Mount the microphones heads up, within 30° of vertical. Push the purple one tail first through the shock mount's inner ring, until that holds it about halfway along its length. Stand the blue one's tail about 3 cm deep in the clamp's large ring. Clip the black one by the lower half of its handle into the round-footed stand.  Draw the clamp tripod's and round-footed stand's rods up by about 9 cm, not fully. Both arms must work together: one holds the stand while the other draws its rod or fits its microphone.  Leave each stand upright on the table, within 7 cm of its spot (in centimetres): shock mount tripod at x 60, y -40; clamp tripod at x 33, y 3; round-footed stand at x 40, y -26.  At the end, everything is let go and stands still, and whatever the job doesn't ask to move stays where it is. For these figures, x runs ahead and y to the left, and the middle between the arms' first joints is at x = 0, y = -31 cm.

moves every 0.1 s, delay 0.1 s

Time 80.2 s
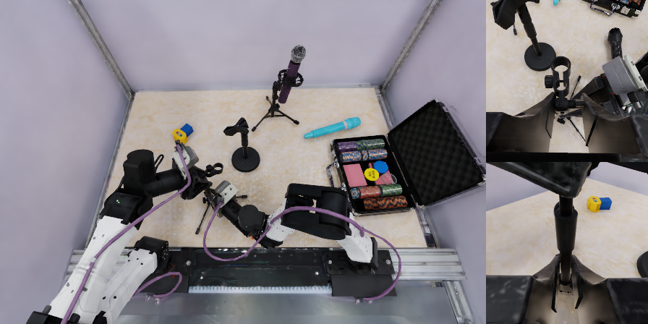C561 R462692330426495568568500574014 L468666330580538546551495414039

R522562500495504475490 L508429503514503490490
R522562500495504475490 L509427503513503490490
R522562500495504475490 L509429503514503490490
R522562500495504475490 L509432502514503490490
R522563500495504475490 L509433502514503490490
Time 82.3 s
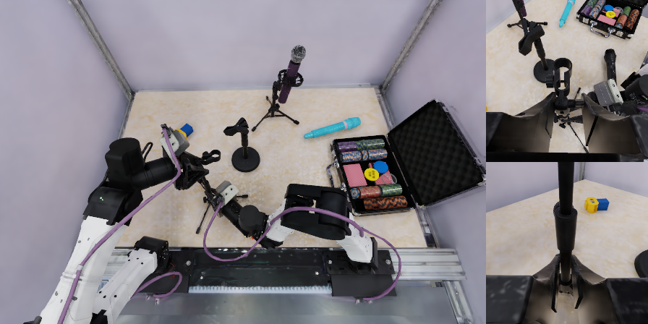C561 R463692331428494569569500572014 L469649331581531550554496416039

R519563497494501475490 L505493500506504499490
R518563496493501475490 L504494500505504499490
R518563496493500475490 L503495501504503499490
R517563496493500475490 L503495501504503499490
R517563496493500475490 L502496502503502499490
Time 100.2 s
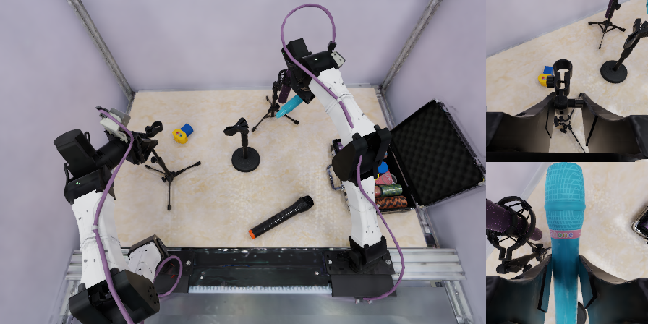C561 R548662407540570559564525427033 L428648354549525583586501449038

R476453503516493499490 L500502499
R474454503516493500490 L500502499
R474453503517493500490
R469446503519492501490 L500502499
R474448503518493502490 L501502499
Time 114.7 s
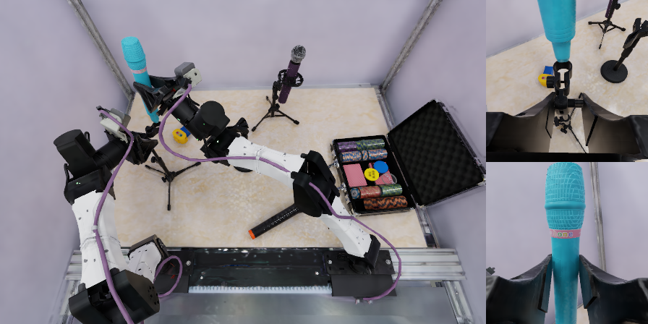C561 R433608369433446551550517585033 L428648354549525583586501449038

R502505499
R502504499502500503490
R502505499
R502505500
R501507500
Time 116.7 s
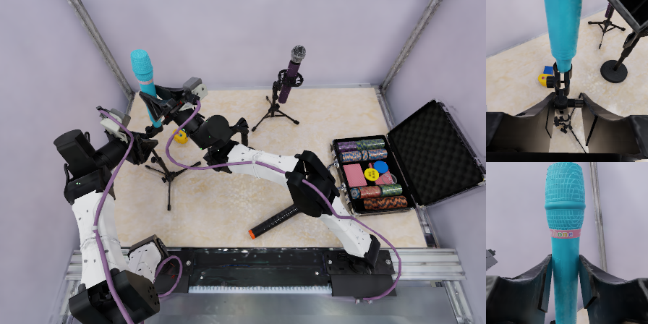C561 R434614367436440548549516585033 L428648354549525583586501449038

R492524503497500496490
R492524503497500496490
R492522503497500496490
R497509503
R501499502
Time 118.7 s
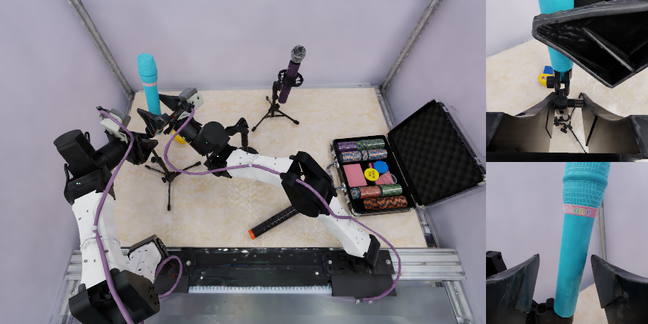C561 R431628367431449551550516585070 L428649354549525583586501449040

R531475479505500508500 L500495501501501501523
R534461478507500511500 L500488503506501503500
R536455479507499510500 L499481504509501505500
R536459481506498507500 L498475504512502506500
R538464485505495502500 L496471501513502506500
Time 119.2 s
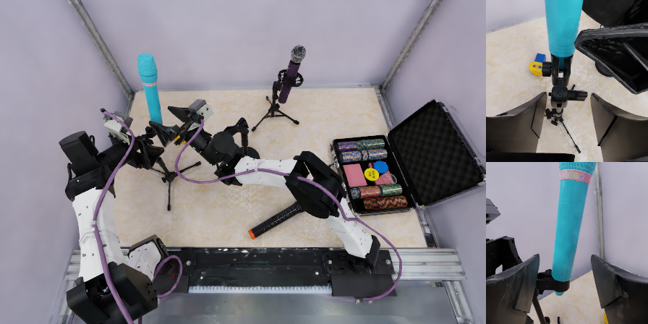C561 R437634363429453552551516585070 L428655353550532581586490451065

R540465490505493499500 L494469498514503507500
R543470494505490494500 L491466494515503507500
R546478501504489490500 L490464490515504507500
R547489503502486486500 L491461487516506508500
R546498502501484484500 L492458486517507509500
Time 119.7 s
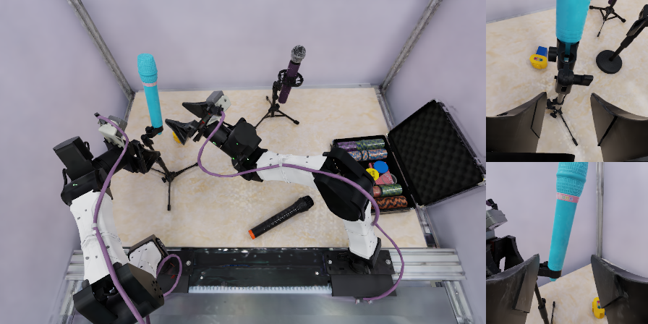C561 R451629362421459546546510588070 L424656349547534581588486455065

R544507500500482482507 L498450486519508510500
R543512499500481481507 L504446487520508510500
R532510494500484485505 L508448491520508510500
R532511493500484485509 L518446493521508510500
R534513492501483485509 L526445495522508510500
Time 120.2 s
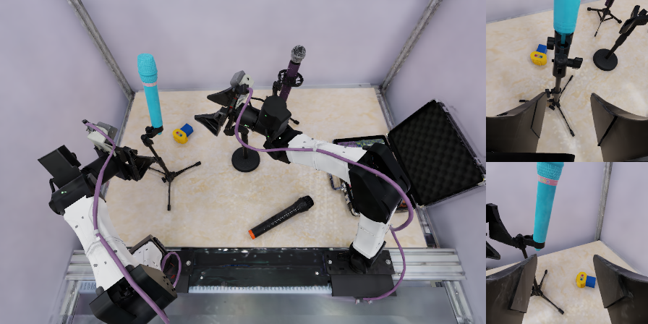C561 R467633368409477534534504594077 L423652342547532582588487455065

R532511492502485487507 L526446498522507510500
R537510496503486487500 L534452502522507509500
R538510496503485488500 L535460508521505508500
R535508494504485488500 L534468511520503507500
R537507496504485489500 L531475516520501505500
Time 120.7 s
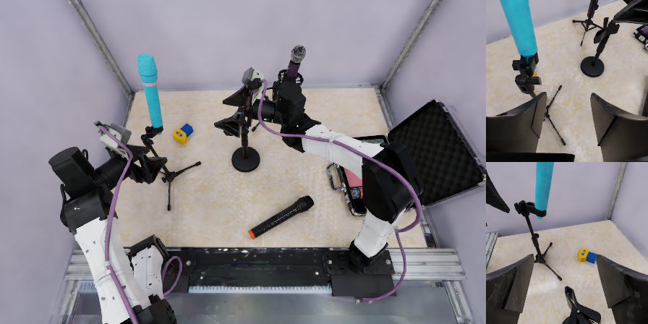C561 R478642370402495520519504598085 L438645338554526580584493446065

R536503496506485490500 L527477521521498504500
R536502496506484491500 L527480524522497503500
R535507496506484492500 L526482526523497502500
R533513496505484493500 L522481529524495501500
R531521496503484493500 L520480531525495500500
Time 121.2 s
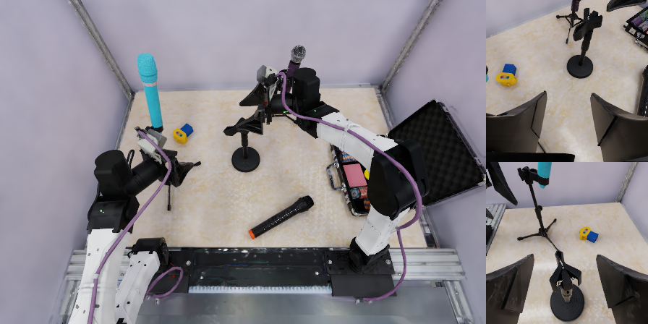C561 R492647372401508506506502600085 L453656341558528576580495441065

R522519496502487495500 L513470528525495499500
R518522497500488496500 L514470529524496497500
R515522496500488497500 L517471529524497496500
R515522498501488497500 L523478529524499495500
R514516498501490498500 L521472524523500495500
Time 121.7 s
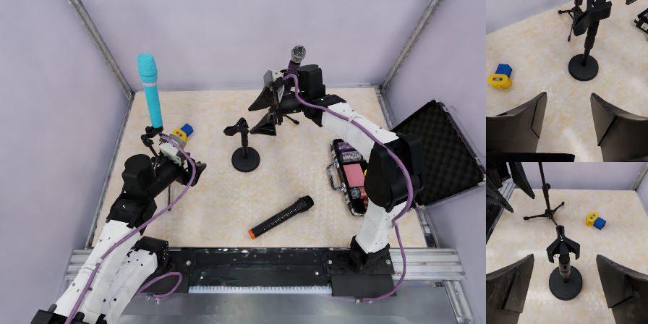C561 R499655373402516494494502600085 L460667346556528578582498443065

R512513496501492500500 L520470526524499493500
R508509494501493501500 L522465528525499492500
R506506495501493502500 L528471529525500491500
R505503498501494502500 L524465525524501491500
R505499498501495503500 L523467526524500491500
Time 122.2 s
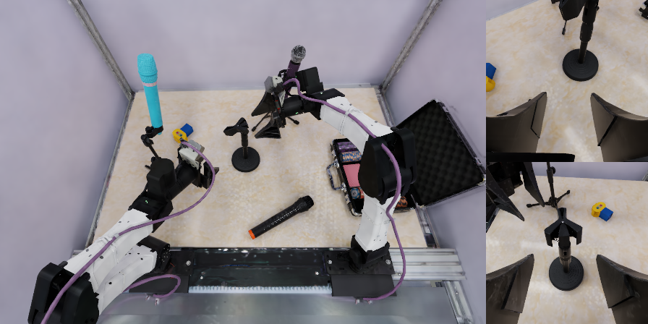C561 R501662373403521488488502599085 L468683350556532576581498441065

R505496497501496503500 L524465527525500489500
R504494497501497504500 L531466529526500488500
R503493498501497504500 L527463526524501489500
R502493499501497505500 L527463527524500488500
R502493499501498504500 L529458530526500486500
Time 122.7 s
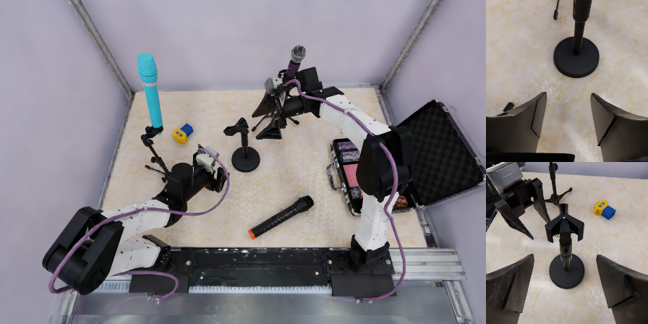C561 R502662373403521486486502599085 L474695352556534576581499441065

R501495500501498503500 L534465530525500486500
R500497500 L530465526523501487500
R499498500 L527456527525500485500
L526448529526500484500
L527450529525500484500
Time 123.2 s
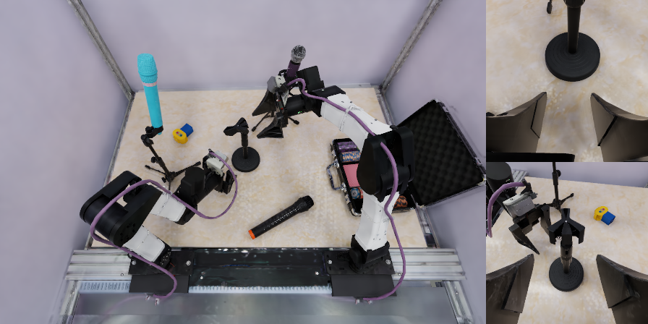C561 R503661372403518484484501599085 L479705355555533577581500441065

L527451527523501485500
L527446528523501485500
L526441529524501485500
L526441529524501485500
R500502500 L525444528522501485500
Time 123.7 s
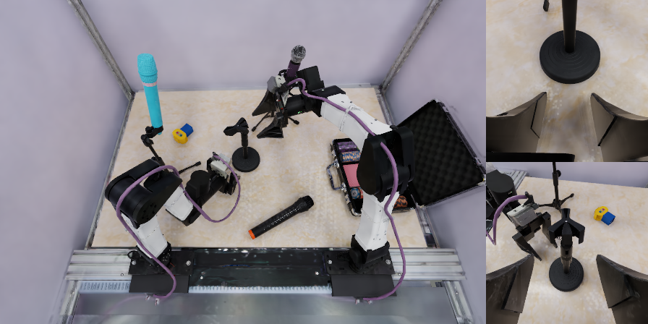C561 R503660372403518484484501599085 L482709356555531577581500442065

L525447527521502486500
L525447527521502486500
L525446525521502486500
L523445524521502486500
L521444523521502487500
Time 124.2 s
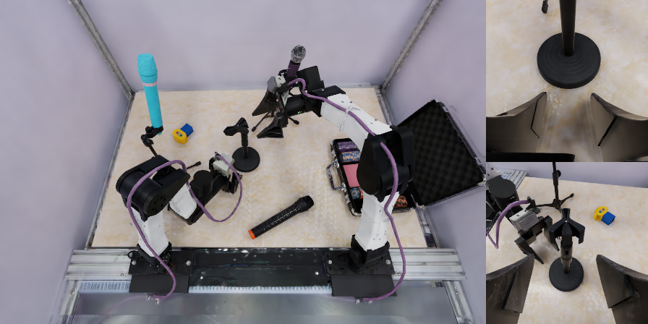C561 R503660372403518484484501599085 L484711358556530578581500442065

L520442523521501487500
L520443523520501487500
L520444523520502487500
L518447521519502488500
L512456514516501490500
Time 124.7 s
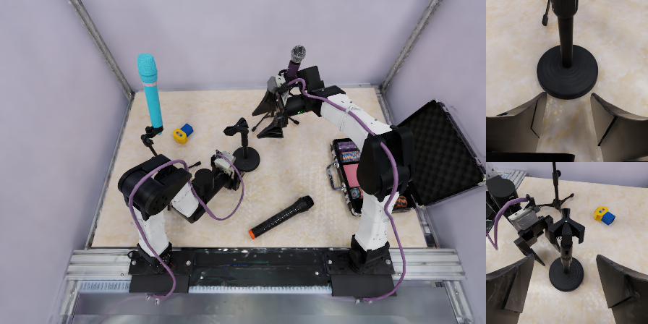C561 R503660372403518484484501599085 L487707361557523579581500442065

L507467508512501493500
L504475504509501494500
L503480503507501496500
L502484502506501497500
L502489501504501498500
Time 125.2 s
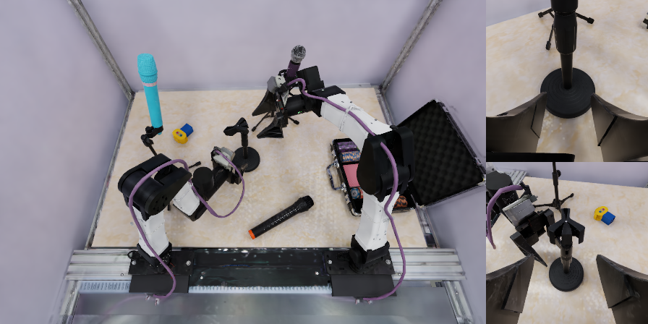C561 R503661372403518484484501599085 L489699364558511581581500442065

L501494500
hold
hold
L500502500
L499503500
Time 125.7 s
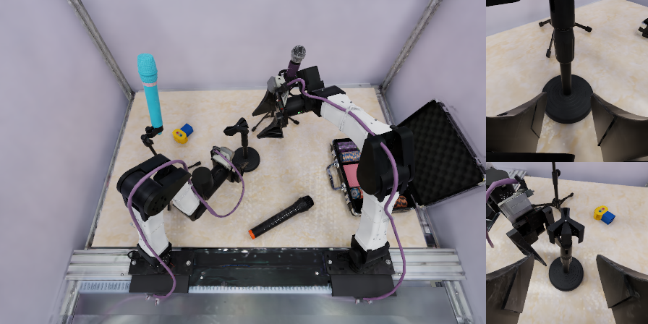C561 R503661372403518484484501599085 L489696364559508581581501441065

L499503500
L499503500
L499503500
L499503500
L500503500
L500503499
L500503499
L499503500
R496499500 L501502504
R492499500500499500500 L503502507
R484499500 L509501515501500500500
R477498499500498500500 L512504520501500499500
R471497497 L514509522500500500494
R469496497501497501500 L513511522499500500494
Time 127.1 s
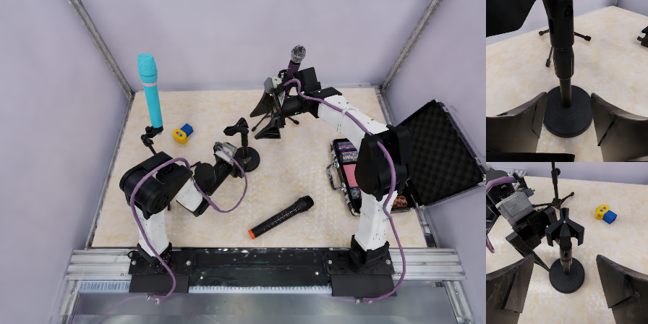C561 R500662372403519483484503599085 L493694368559504581581501441065

R475494499 L509508517500500500487
R481493502 L507507514499499500490
R487492503503501501500 L502510508498499501486
R491491503504501501500 L500510506498499501492
R493492502503500501500 L499510504498499502494
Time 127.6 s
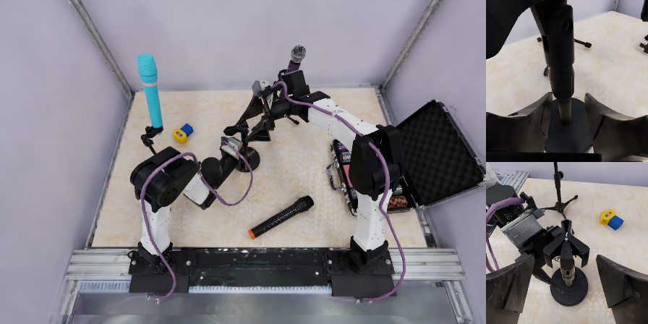C561 R492663371403519482482504598085 L497694374560501580580501440044

R494492501503500501500 L498511503497499502500
R495492500 L498510502
R495492500 L498510502498499502500
R495493500 L498510502498499502500
R496493500 L498509502
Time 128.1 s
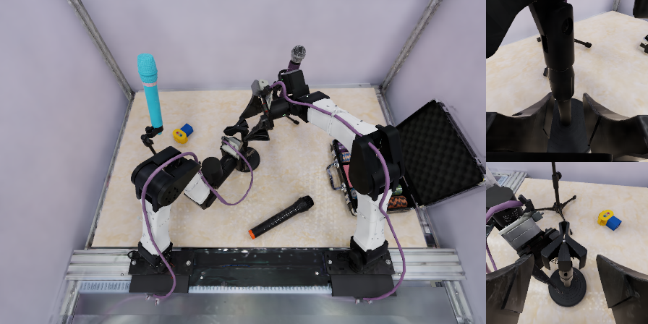C561 R492663371403519482482503598085 L497695374560501580580501440043

R497493500 L497507502
R499494501 L497503501
R500494502 L498501502
R500494501
R500495501
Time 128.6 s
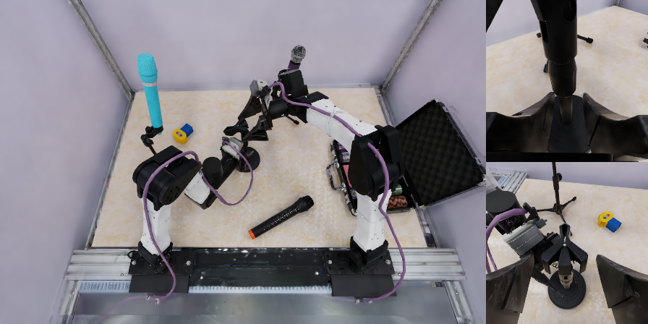C561 R491663371403519482482502598085 L497697374559503580581501441043

R500496500
R502497500500500500460 L499500500500500500478
R505497501500500500460 L499500500500500500478
R508498501500500500460 L500500500500500500481
R511500501500500500477
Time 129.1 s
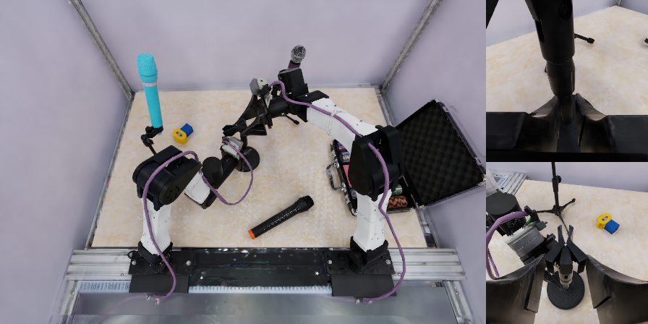C561 R491661371403518482482501598052 L496697375559503581581502441022

R510501501500500500480 L501500498499501499492
R508503499500500500490 L503500497499501499494
R506503498500500499494 L503500497499502499495
R506503499500500499495 L503500497500502499495
R506503498500500499495 L503500498
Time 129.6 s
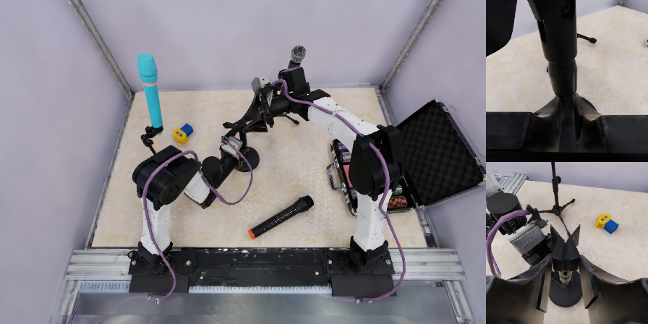C561 R492661372403518482482501598035 L496697375558503582582502442018

R506503499500500499490 L502504496498502500490
R504503498 L501508496497501501490
R503502498 L500515495495501503490
R502502499499500499489 L498521494493501505490
R502502499499500500483 L498521494493501505490
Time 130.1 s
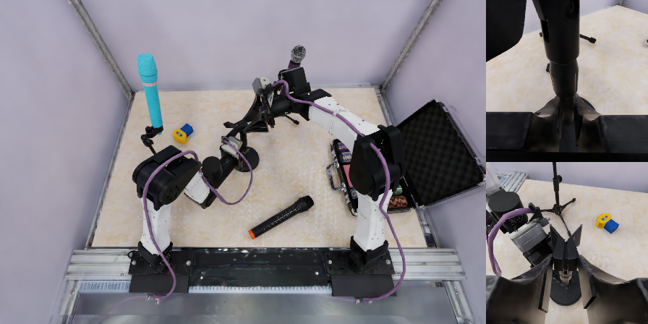C561 R493661371403518481481500598032 L496697375558503581581501442017

R502502500499500500484 L497520494493501504490
R501502501499500500487 L498520494493501504490
R501502501499500500487 L498520494493501504490
R501502501499500500487 L498520494493501504490
R501502500 L498520494493501504490
R501502501 L498520494493501504490
R501502501 L498520494493501504490
L498520494493501504490
L498519494494501504490
L499517494494501503490
L499517494494501503490
L498517495494501503490
L498517495494500503490
L498517495494501503490
L499517494494501503490
L496523493492500505490
L496529491490501506490
L493540488487500508490
L490551485483500511490
R500498500500500501490 L490554483482501512490
R500495499501500501490 L489558483481500512490
R500487499503498503490 L489557483481500512490
R499478497505497505490 L489557482481501512490
R499468497507497506490 L489557483481500512490
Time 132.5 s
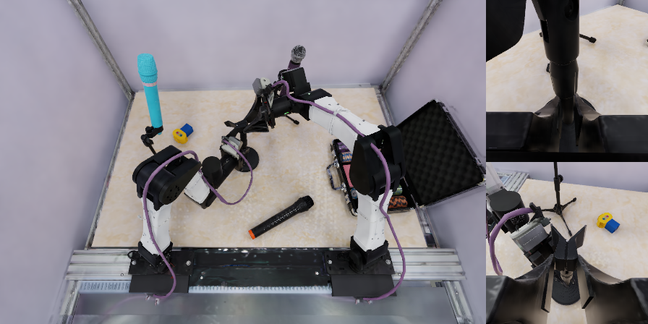C561 R493661371404518481481501598029 L496697375558504581581502442017

R499457496508496507490 L489557482481500512490
R499449497507497506490 L490557482481501512490
R499441497506497506490 L489557483481500512490
R499441497507497507490 L488558483481500512490
R499436497507498507490 L488558483481499513490
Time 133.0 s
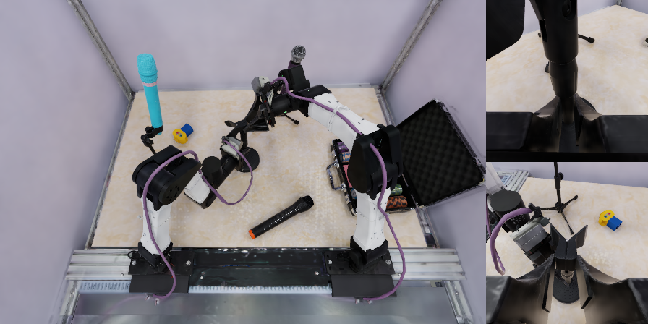C561 R493661372404521480481504598027 L496697375559503581581501441018

R499431496508498508490 L487558484482499513490
R498428496508498508490 L486558484482499514490
R498429495509498509490 L484559485483498516490
R498431494510497510490 L483560485484498517490
R498429493510497511490 L483560485484498518490
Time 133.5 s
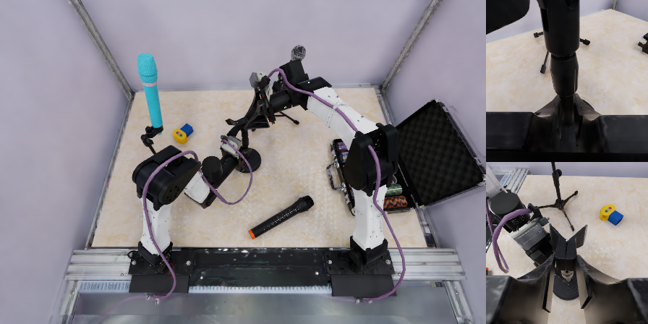C561 R494659373405525481483509598027 L498696374561503579579497439017

R497428494510497511490 L482560486484497518490
R497429494510497512490 L482560486484497518490
R497429493509498511490 L481560486484497518490
R497430493509498511490 L481560486484497518490
R497429494509498510490 L481560487484497518490
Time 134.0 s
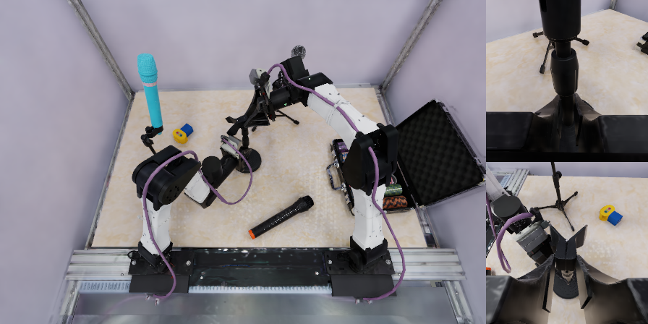C561 R494657373405526481483510598026 L498696374561503579579496439017

R497428494508498510490 L481560487484497518490
R497431493508498510490 L481560487484497518490
R498436492509498511490 L482561486485497519490
R498439492509498511490 L482561486485497519490
R497440492509498511490 L481561486485497519490
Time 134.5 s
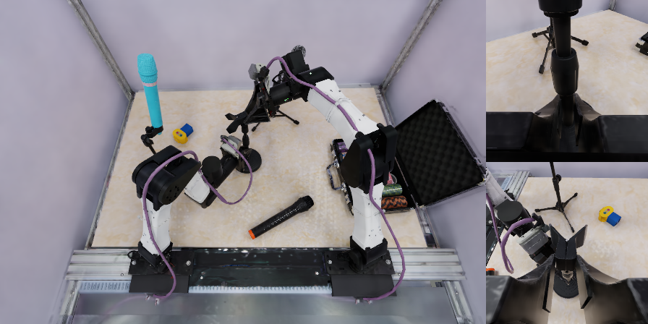C561 R494654373405527481484511598026 L498696374561503579579495439017

R497440492509498511490 L481561487485497519490
R497440492509498511490 L481561487485497519490
R498441492509498511490 L481561487485497519490
R498444491509498511490 L481561487485497519490
R498450491509497510490 L481561487485497519490
R498455491509497510490 L481561487485497519490
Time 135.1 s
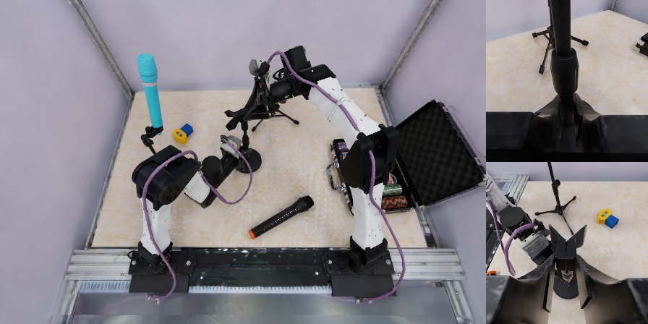C561 R493650374405525483485511598026 L498696374561503579579495439017

R498462490509496509490 L481561487485497519490
R497471491509495508490 L481561487485497519490
R496481492508494507490 L481560487485496518490
R494491494506494505490 L481560487484496517490
R494497496505495504490 L481559487484496516490
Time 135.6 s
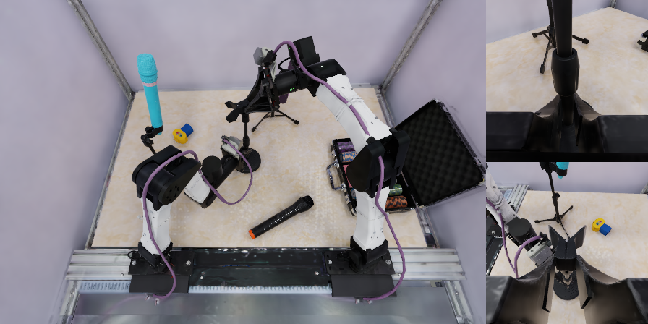C561 R495640373404522486487507599026 L498696374561503579579498439017

R495498497505495504490 L481559487483496516490
R495498497504495504490 L481559487483496516490
R496499497504496503490 L482559486483496516490
R496499498504496503490 L482559486483496515490
R496500498503497502490 L482558486483497515490
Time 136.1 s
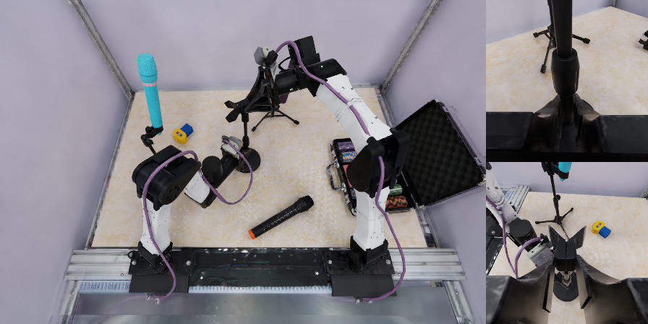C561 R495639373403521484485505599026 L497697374561503579579499439017

R497500499502497502490 L482558486483497515490
R497501500 L483558486483497515490
R498501500 L484558485483497515490
R498501500 L484558485483497515490
R499502501 L483558486483497515490
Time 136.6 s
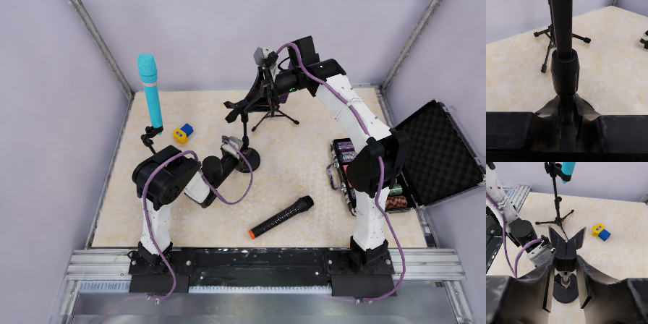C561 R494639372403520483483502599026 L497697374561504579579499439017

R499502501 L483558486483497515490
R499503502 L483557486483497515490
R499504502 L483557485483497514490
R500505502 L483557485483497514490
R500505502 L483557485483497514490
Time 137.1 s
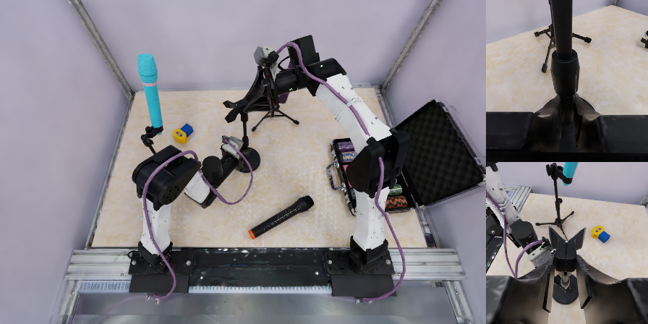C561 R494638372403519482482501598026 L497697374561504579580500439017

R499505502 L483557485483497514490
R500519504496502497490 L487542488487498511490
R501532506493504494490 L490528491491499508490
R501534506492504493490 L491526491492499507490
R501534506492504493490 L494511494496500504490
R502534506492505493490 L498496496500501500490
R502533506492505493490 L499494497501501500490
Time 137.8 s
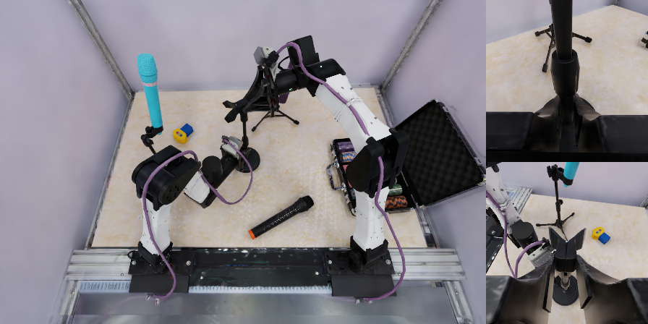C561 R493638372403518481481501598026 L497697374560504580580500440017

R502534506492505492490 L503480499505502496490
R503534506492505491490 L507466502510502493490
R503534506492506491490 L506465503510502493490
R503533506493506491490 L506466503510502493490
R503533506493506491490 L506466503510502493490
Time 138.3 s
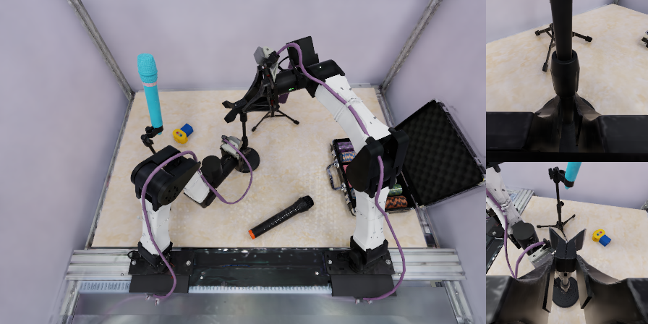C561 R493637371403515479479501598026 L497697374560505580580500440017

R503520505496505493490 L506465503510502493540
R502508504499504495490 L506465503510502493540
R502508505499504495490 L505464504510501492539
R502508505498505495490 L502458507513498491507
R502508505498505495490 L500461508512497492500
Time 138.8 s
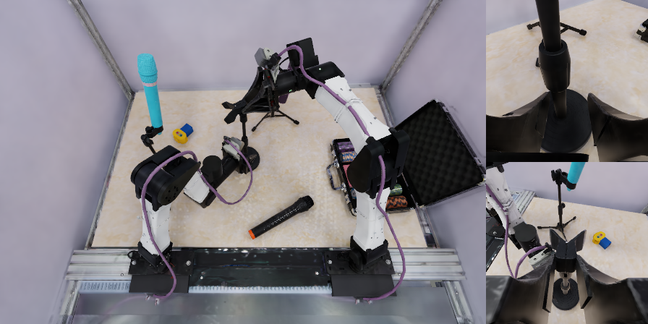C561 R493638371403514479478499598026 L498699373564508577577498436059

R502509505498505495490 L499466507510497494500
R503509504498505495490 L497475504507497496500
R503509504497505494490 L495484501503497498500
R503509503496505494490 L491489497501497500500
R503509503497504494490 L488492492500497501500
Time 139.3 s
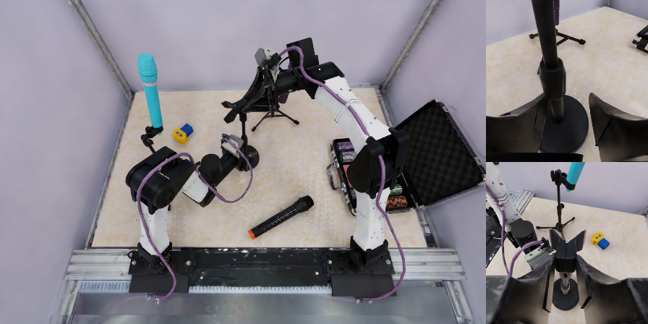C561 R493637371403514479478498598026 L498694373564505577577498436060

R503509503497504494490 L484490488500497501500
R503509503497504495490 L482489485500497501500
R502508502496503496490 L482485483501497501500
R502508502496502496490 L482483481501498501500
R502508501496502497490 L487485479498499504500
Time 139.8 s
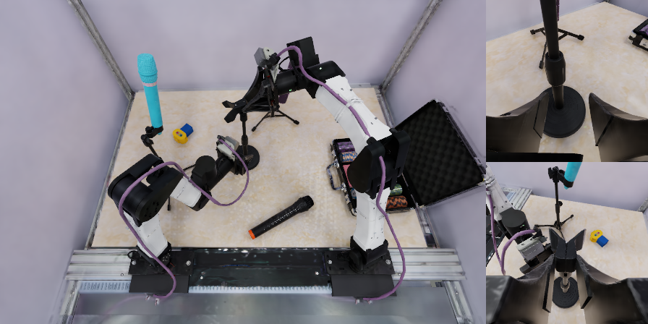C561 R493638372403517481481498598026 L494690367564509577577498436060

R501507500496501498490 L491488477496499507500
R500507500497500499490 L502494475492501511500
R500507500497500499490 L509504472488503516500
R500507500497500499490 L514515473485503521500
R500507500497500499490 L517516477484503523500
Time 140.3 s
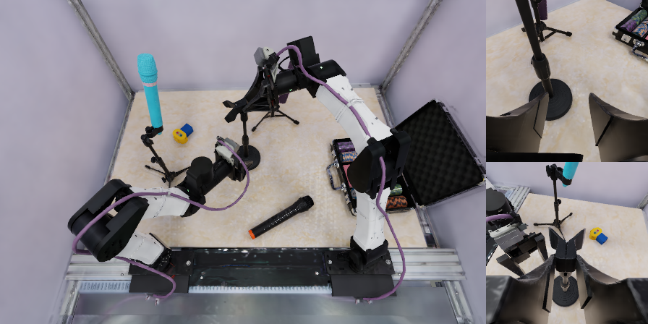C561 R493638372403518482482498598026 L496685355567522570573498431060

R500507500497500499490 L518513480485503524500
R500506500497500499490 L516513480485503525500
R500506500497500499490 L514512479485503525510
R500506500497500499490 L514511478486503525510
R500506500497500499490 L514512478486503525508
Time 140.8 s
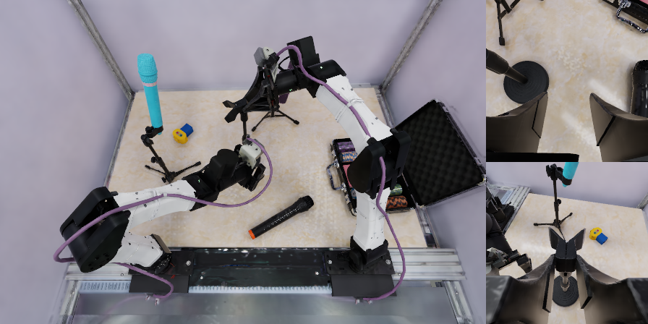C561 R493638372403518482482498598026 L505685346565549558566500425066

R500506500 L514516477485503526500
R500506500 L513517476484503526500
R500506500 L513515475484503525500
R500506500 L513514474485503524500
R500506500 L513513473485503524500
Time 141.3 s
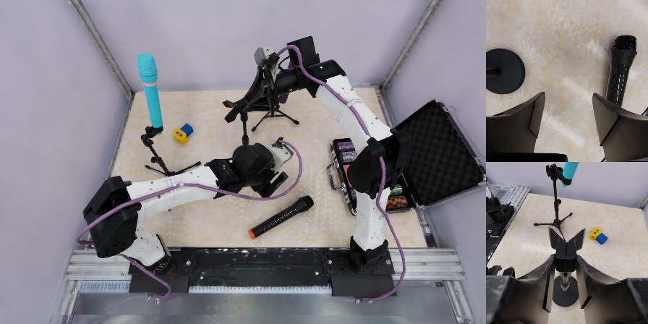C561 R493638372403518482482498598026 L514687335553575540558502419070

R500506500 L514514472486503524500
R499506499 L514514472486504525500
R499506499 L513516472486504524500
R499506500 L511517473488503522500
R500506500 L506516477490502519500
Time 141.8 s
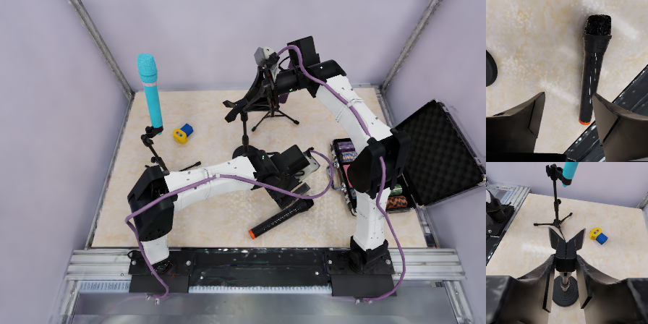C561 R494638372403518482482498598026 L523689324534592521552501414070

R500506500 L504514480492502516500
R500506500 L505512485493502513500
R500506500 L506511489495502510500
R500506500 L506512491496502508500
R500506500 L506511492497502507500
